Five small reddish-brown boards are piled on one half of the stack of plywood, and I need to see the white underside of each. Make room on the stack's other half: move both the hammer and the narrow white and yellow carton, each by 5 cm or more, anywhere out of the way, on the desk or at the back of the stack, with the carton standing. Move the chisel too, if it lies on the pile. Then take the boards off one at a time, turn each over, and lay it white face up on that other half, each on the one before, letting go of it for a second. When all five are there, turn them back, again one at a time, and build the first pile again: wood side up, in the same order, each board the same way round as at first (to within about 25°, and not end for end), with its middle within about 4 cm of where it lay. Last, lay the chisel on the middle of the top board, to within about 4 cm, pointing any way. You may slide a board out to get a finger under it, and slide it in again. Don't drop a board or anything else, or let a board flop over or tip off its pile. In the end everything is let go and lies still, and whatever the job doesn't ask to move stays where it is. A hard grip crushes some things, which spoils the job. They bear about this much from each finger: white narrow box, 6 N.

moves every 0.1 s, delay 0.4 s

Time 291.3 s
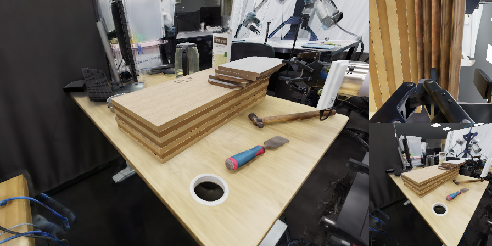C531 R584545411432502574500400502054e621430322

hold
hold
hold
hold
hold
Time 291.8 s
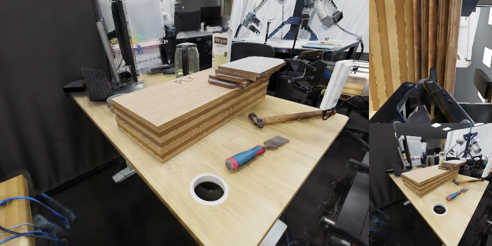C531 R585543410431500573500400500054e622430322

R496501504
R492501508
R490501512
R488501514
R487502516
R488503518
R488505518
R488507518
R489509518
R491510516497501500500
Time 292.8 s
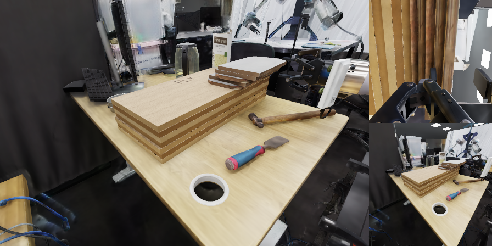C531 R583542411431499572500400499054e622430322

R492511514497501500500
R494512513496501500500
R494513512496501500500
R494513512496501500500
R494513512496501500500
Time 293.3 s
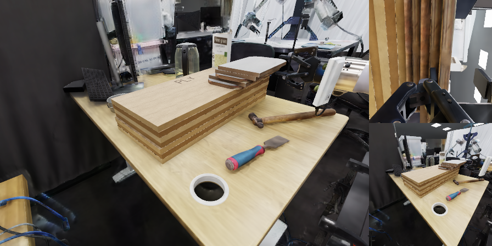C531 R581540413430498572500400497054e621430322

R494513511496500500500
R496511508
R498508505
R501504502
R502500500
R502496499
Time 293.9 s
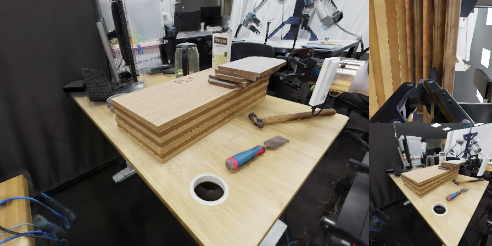C531 R580542415431499572501400499054e619431323

R502495498
R502495498
R502495498
R502495498
R502495498
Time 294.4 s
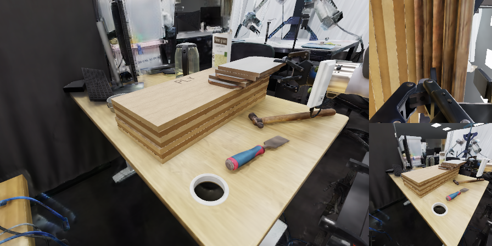C531 R579545417430501572500400501054e617432326

R502495498
R502495498
R502495498
R502496498
R502498497
R501500497
R501501498
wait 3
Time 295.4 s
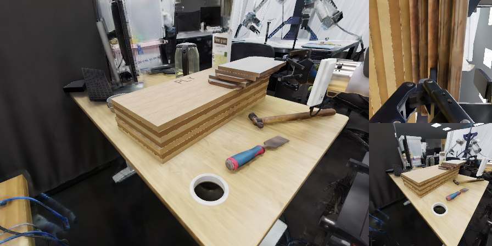C531 R579543417431500572501400501054e618432325

hold
R499501500501500499460
R499501500501500499460
R499501500501500499460
R499501500501500499463
R499501500501500499480
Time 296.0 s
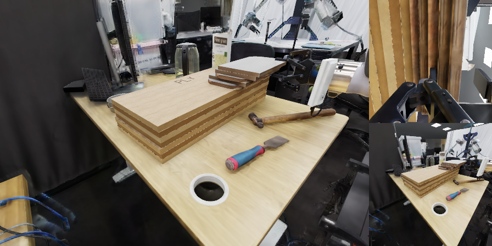C531 R580543416431500573501400501054e618432325

R499501500501500499486
R499501500501500499486
R499501500501500499486
hold
hold
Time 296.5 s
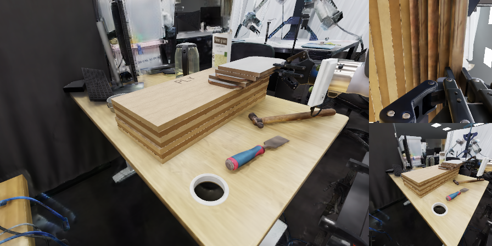C531 R580543416431500573501400501015e618432325

hold
hold
R499490500
R499480500
R498469499499499499490
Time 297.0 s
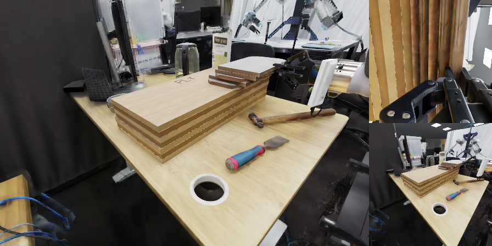C531 R580544416431500573500400500015e619431324

R496458498499498498490
R490447495498495495490
R484439492497492492490
R476435490495489489490
R471433491494486487490
R468434495492485486490
R466439499492485485490
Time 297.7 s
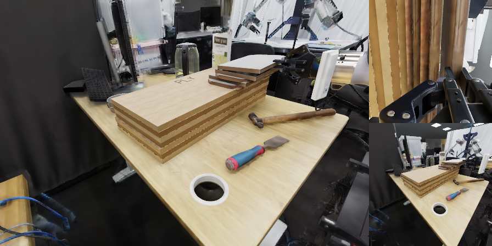C531 R579540416431506572495400503015e624428317

R465445505492485483490
R463450508492486482490
R462454512492486482490
R461456514493487482490
R462458516494487482490
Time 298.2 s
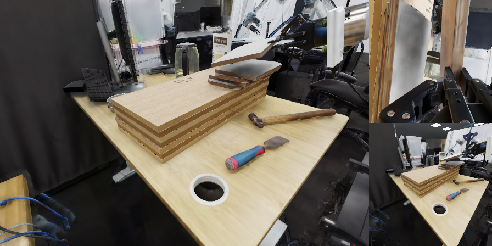C531 R568522411422530555469405508015e641426292

R464461518495488481490
R465466519496488480490
R465470519496488480490
R468474519497488480490
R470476520497488479490
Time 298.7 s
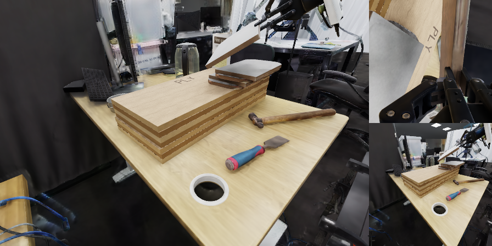C531 R556511410423552535446416506015e641426289

R472477518499487479490
R473477517500487479490
R474478515501488479490
R476479513502488479490
R477480511504488479490
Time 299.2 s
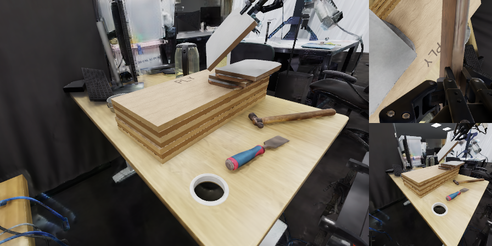C531 R544501409435574517424436491015e633425293

R479481509505488479490
R480483507507488479490
R480484505508488480490
R480485503509488481490
R480485501510488481490
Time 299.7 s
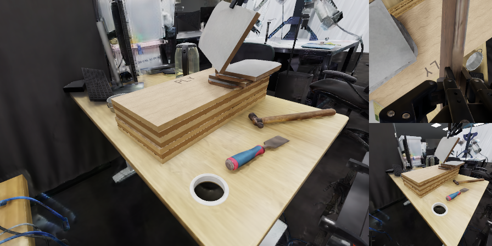C531 R536497407455589507414458470015e626425300

R481487500512487482490
R481488500513487482490
R482489499514487483490
R483490499515486484490
R483491499516486485490
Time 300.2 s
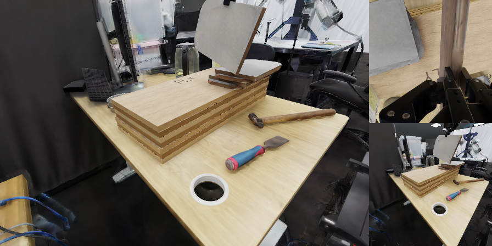C531 R532494403476597508417484447015e621426303

R483492499517485485490
R483495498518484486490
R484499497519484487490
R484502496520483488490
R485502495521483490490
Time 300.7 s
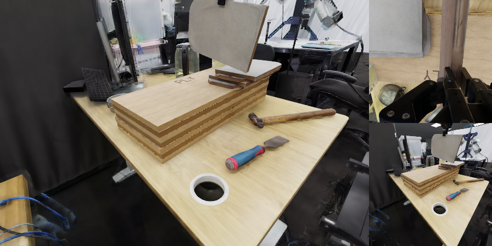C531 R527494398494598521429511430015e618426302

R486503492521482491490
R488502490522483493490
R490501488523483494490
R491502486523483496490
R492503484524483498490
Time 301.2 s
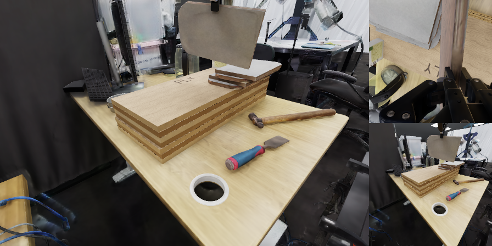C531 R521497394505591540452537421015e617426300

R493504482524483499490
R494506481524483500490
R494507479523483501490
R494508479523483503490
R494508479523482504490
